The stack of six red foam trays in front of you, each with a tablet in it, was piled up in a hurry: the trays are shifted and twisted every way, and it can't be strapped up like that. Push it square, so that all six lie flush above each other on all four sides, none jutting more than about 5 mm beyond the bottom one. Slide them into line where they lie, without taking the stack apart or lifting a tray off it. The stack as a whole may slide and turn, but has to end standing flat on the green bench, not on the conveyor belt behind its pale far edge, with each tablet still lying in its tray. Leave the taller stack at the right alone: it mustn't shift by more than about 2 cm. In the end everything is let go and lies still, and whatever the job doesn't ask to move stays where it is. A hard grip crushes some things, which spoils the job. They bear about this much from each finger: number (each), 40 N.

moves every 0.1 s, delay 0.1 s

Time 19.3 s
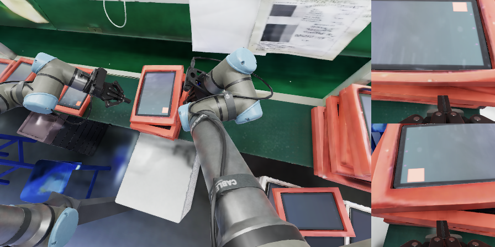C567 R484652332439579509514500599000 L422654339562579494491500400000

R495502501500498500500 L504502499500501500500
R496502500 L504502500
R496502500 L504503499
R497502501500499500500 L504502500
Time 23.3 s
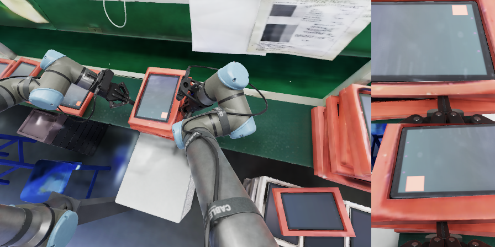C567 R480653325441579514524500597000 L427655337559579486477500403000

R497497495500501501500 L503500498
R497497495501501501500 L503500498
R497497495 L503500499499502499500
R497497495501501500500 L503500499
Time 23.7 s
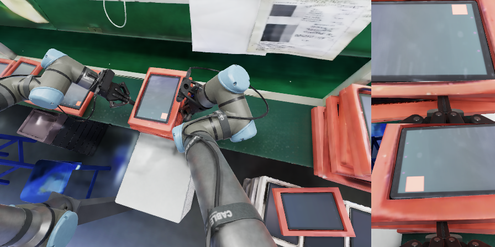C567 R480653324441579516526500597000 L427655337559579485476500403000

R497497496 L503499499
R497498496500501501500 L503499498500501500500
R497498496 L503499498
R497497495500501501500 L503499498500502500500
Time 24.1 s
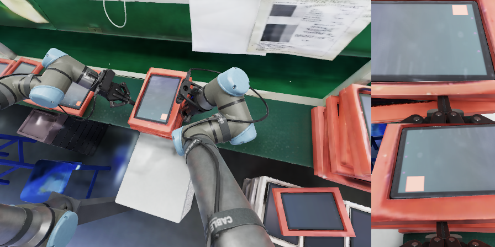C567 R479653322441579516527500596000 L428655336559579484474500403000

R498496496 L503499498
R498497496 L503499499
R497497497501501501500 L503499499500502499500
R497497496 L503499499
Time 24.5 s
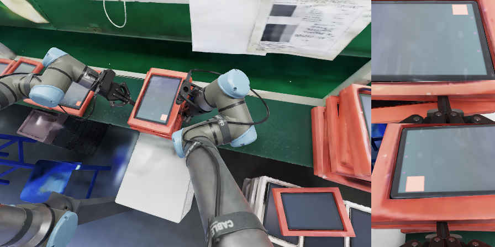C567 R480653322441579517528500596000 L428655336559579483473500404000

R497497497 L503499499
R498498498 L503500499
R498500499 L502500499
R498501499 L502501499
R498501499 L502500499
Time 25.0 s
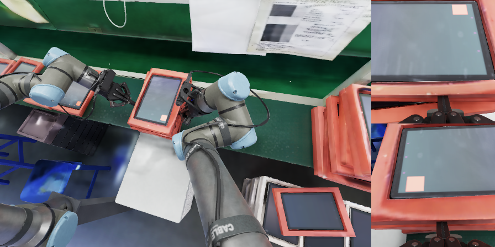C567 R479653321441579518529500596000 L428655336559579483471500404000

R498500499 L502500499
R498499499 L502500498
R498499499 L502500498
R498499499 L502500498
R498499499 L502500498
R498499499 L502500499
R498499499 L502500499
R498499499 L502500499
R498499498 L502500498
R498500498 L502500497
R500500498 L501500498
R501500498 L500500499
R503500497 L497500500
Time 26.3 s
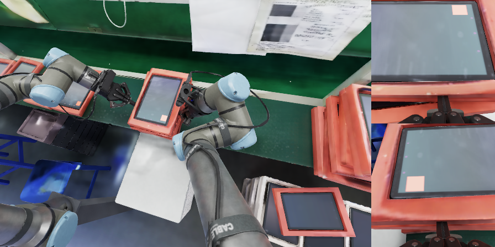C567 R480653321441579518529500596000 L428655336559579483471500404000

R505500497 L495500501
R507501503 L496501507
R508501509 L499502512
R506501509 L500502511
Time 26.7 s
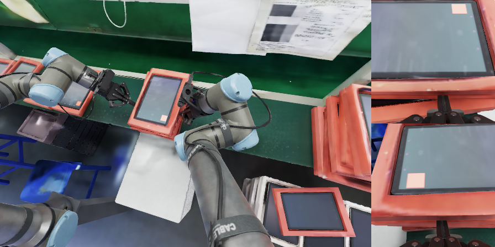C567 R481653322441579518529500596000 L427655338559579482471500404000

R505502509 L500502510
R505503510 L501502511
R505503509 L501502510
R505503509 L502503510
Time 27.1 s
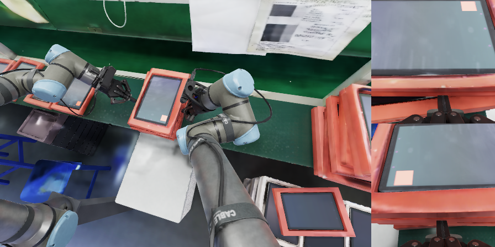C567 R483654325441579518529500596000 L427656342559579482471500404000

R505503511 L502503511
R505503510 L502502510
R504503509 L502502510
R505503510 L503503511
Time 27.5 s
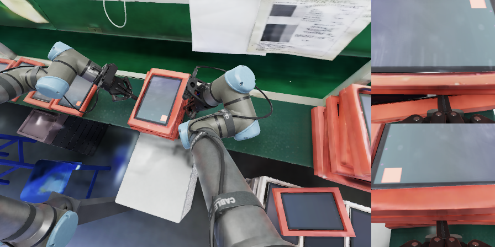C567 R484655328441579518529500596000 L428656345559579482471500404000

R505504514 L504504515
R505504514 L504503514
R503503510 L503502510
R503503509 L503502508
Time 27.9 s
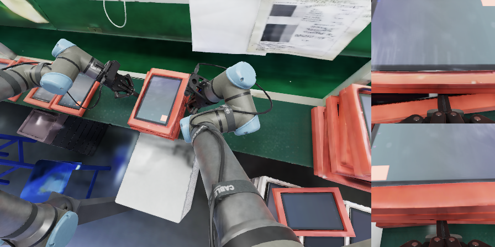C567 R486657333441579518529500596000 L429657350559579482471500404000

R503503508 L504503508
R504503510 L504503509
R503502506 L502502506
R502502506 L502501505
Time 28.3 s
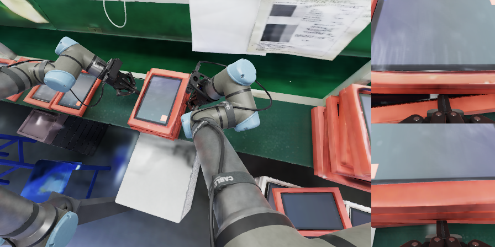C567 R487658336441579518529500596000 L431658352559579482471500404000

R501502505 L503501506
R502502507499499500500 L503502507500499500500
R502502506 L503502506
R502502505 L502502505
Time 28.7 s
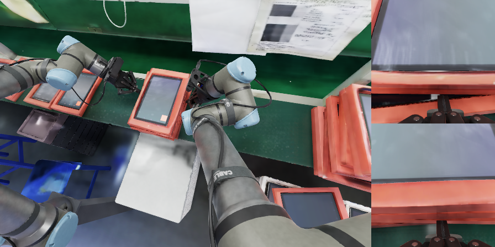C567 R487658338441579517528500596000 L431659354559579483472500404000

R502502505 L502502504
R502501505 L502501505
R501501505 L502501505
R501501504 L502501504
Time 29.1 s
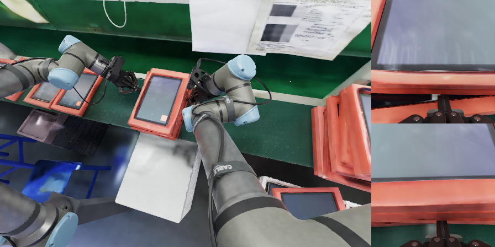C567 R487659340441579517528500596000 L432659356559579483472500404000

R501502503 L502502503
R502501503 L502501503
R501501503 L502501503
R501501503 L501501503
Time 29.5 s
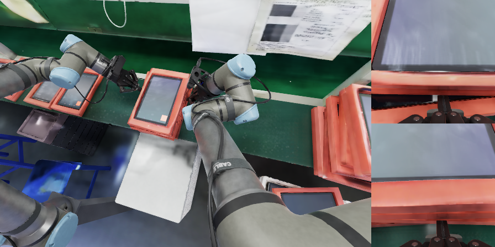C567 R488659341441579517528500596000 L433659357559579483472500404000

R501501502 L501501502
R500501501 L501501502
R499500501 L502501500
R498501501 L503501500
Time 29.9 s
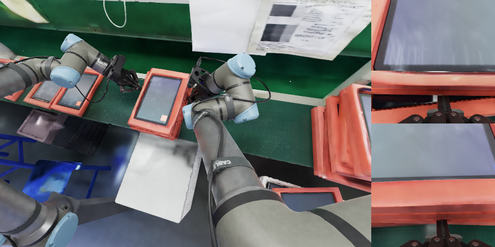C567 R488660342441579517528500596000 L433660358559579483472500404000

R497500501 L503501500
R497501501 L503501499
L502501500
R499500500 L502500500
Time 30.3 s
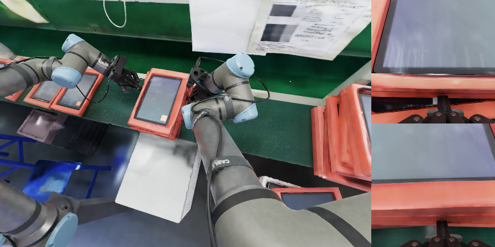C567 R487660342441579517528500596000 L434660357559579483472500404000

R498499500 L502500500
R498499500 L502500499
R498499500
hold
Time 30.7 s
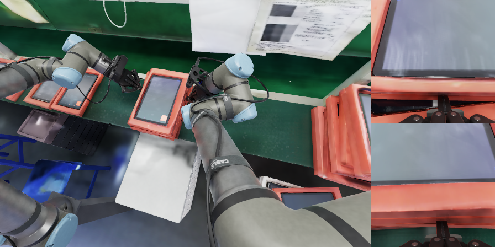C567 R486660342441579517528501596000 L435660357559579483472500404000

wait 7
R498499500 L501500499
R498499500 L502500499
R498498500 L502498499
R498497500 L502496499
R497497501 L501496500
R496497503 L500497501
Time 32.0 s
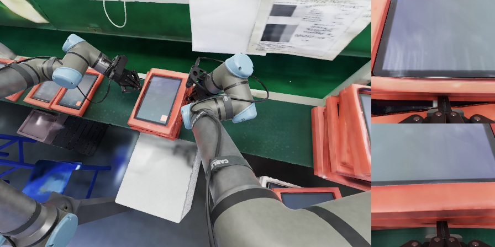C567 R486660342441579517528501596000 L435660357559579483472500404000

R494497507501498500500 L497497504500498500500
R492498510501497500500 L495498506
R492498508501497500500 L496498505
R493499507 L497498504500498499500
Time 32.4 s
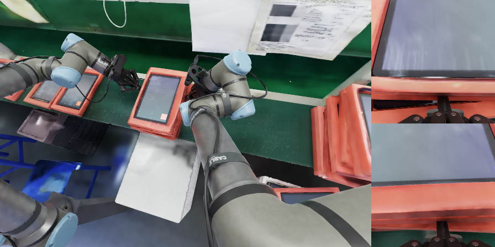C567 R485660345441579516526500597000 L433659358559579484474500403000

R493498506500498501500 L497498504
R492498508500497501500 L496498505500497499500
R494498505 L498498503
R495498505 L499498503
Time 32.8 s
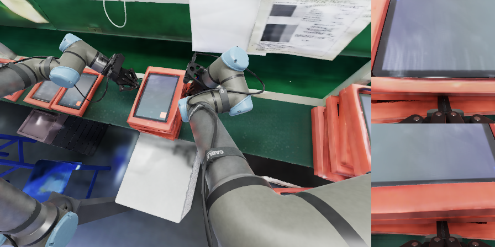C567 R484660347441579515524500597000 L432659359560579485477499403000

R495498504500498501500 L499497503
R494498506 L498497504501499500500
R494498505 L498497504
R495498504 L499498503500498500500
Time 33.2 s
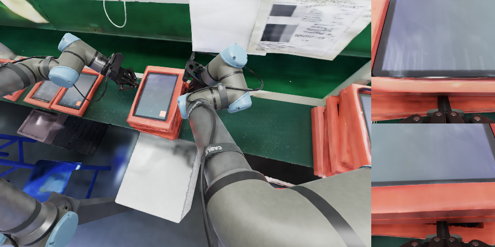C567 R483660349440579514523500597000 L431659361560579486478500403000

R495498503500498500500 L499498502
R494498503 L499497502
R494498504 L499497502
R495499503 L499497503501499499500
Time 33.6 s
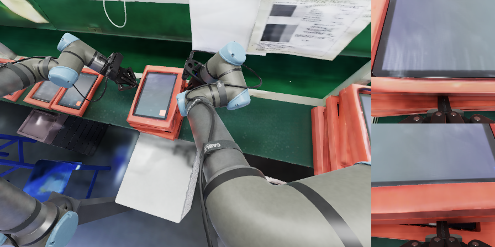C567 R482660351441579513521500598000 L430659361560579486479499402000

R495498503501499501500 L499498503
R495498502 L499498502
R495498502500498501500 L499497502
R495498502 L500497502
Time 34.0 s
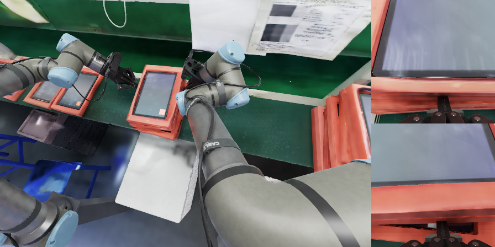C567 R482660352440579513521500598000 L429659362560579488480500402000

R496498502 L500497502
R496498502 L500497502500499500500
R496498502 L500498501
R496498502 L500498502
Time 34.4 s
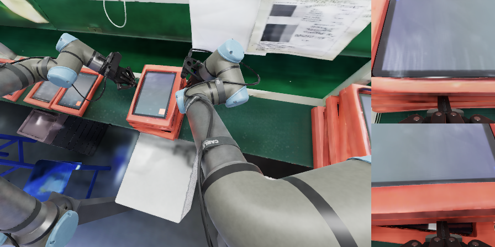C567 R481660353440579512520500598000 L428659362560579488481499402000

R496498502 L500498502
R496499501 L500498501
R496500500 L501500501
R497500499 L501501501
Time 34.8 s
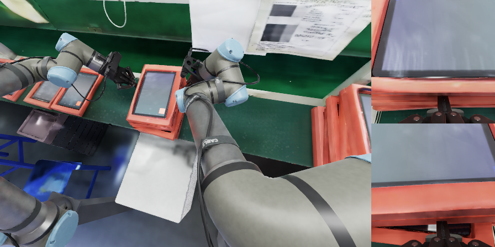C567 R481660353440579512520500598000 L428659363560579488481500402000

R497500499
R497500499
R497500499
R497500499
R497500499
R497500499
R497499499
R497499499
R497499499
R497499499500498501500 L501499500500499499500
R497499500 L502499499
R497499499 L501498500
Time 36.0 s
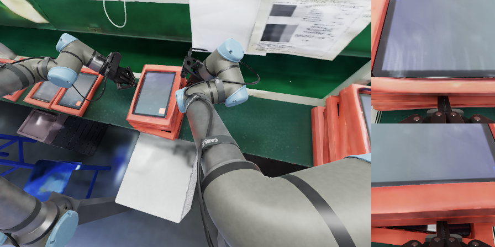C567 R481660353440579511519500598000 L428660363560579489482500402000

R496498498 L501498500
R496498498 L501498500
R496498498 L501498500
R496499498
R496499498 L501499500
R498500499 L500499500
R499500499 L499500501
R502500498 L495500501
R505500498 L492500502
R505502492 L491502496
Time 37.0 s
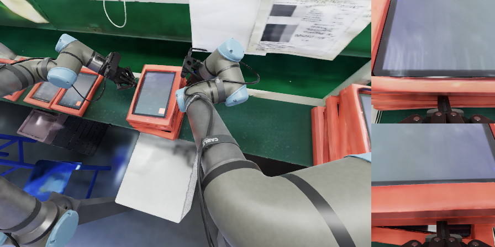C567 R481660353439579511518500598000 L427660363561579488482500402000

R504502487 L493503491
R502501489 L495502491
R500501489 L495503492
R500502488 L495503490
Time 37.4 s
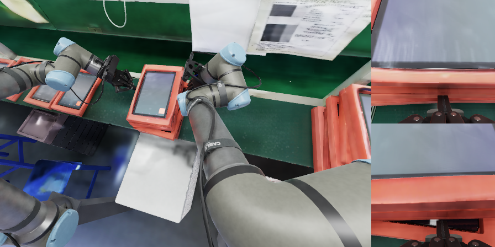C567 R482661350439579511518500598000 L425661360561579488482499402000

R500502489 L496503491
R499501490 L496502492
R498502489 L496503492
R498502489 L496503491
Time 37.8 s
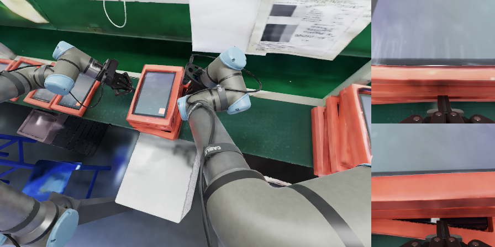C567 R481662345439579511518500598000 L424663356561579488482499402000

R499502490 L497503492
R499502491 L497503492
R498502489 L497504491
R498500493 L497502495
